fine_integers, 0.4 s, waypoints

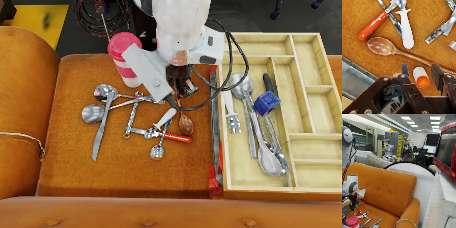R 450 50 133, -8 0 -100, -90 -43 7, 37. Camera 776 -18 634, -45 7 -89, 17 99 0
45023,4960,13336,26194,-16515,-1055,3710

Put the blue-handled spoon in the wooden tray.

46381,3417,8035,27710,-14487,-765,3738
